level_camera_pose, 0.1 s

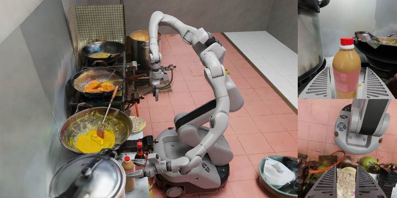R 52 1138 1688, 1 100 0, 25 0 -97, 59. L -123 1208 1039, -95 26 16, 16 0 99, 104. Camera 1382, 0 56 83, 100 0 0
R513784672501600500525500403059 L469802510405526516516500599104

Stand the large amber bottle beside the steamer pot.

R513784672501600500525500403060 L467802510405525516516500599064
